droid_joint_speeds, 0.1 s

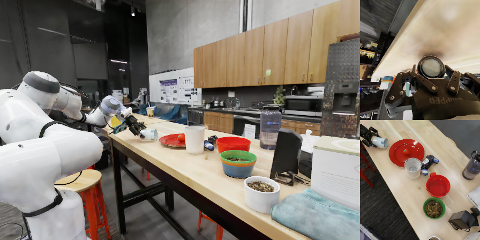R joints -92 -60 106 -92 11 113 91, 614 240 25, 26 -66 -70, 93 36 0, 88. Camera -183 -482 289, 85 51 -16, 51 -86 -4

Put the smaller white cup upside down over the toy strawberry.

[0.00, -0.04, -0.01, -0.01, -0.03, 0.08, 0.01, 0.05]
